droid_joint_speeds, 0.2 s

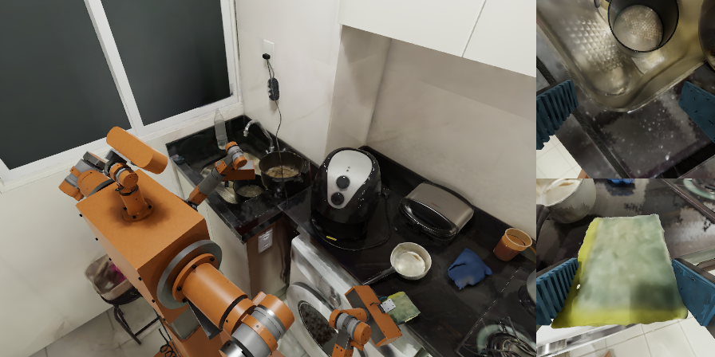R joints 91 -55 -80 -126 11 82 37, 410 -543 43, 73 -35 -59, -46 -89 -5, 76. L joints -120 -111 122 -100 26 130 -63, 506 229 72, 24 23 -94, 69 -73 0, 88. Camera -150 -525 985, 56 49 -67, 65 -76 -1

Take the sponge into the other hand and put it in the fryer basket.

[-0.82, 0.10, 0.89, -0.78, 0.73, 0.00, -0.37, 0.20, 0.00, 0.00, 0.00, 0.00, 0.00, 0.00, 0.00, 0.01]
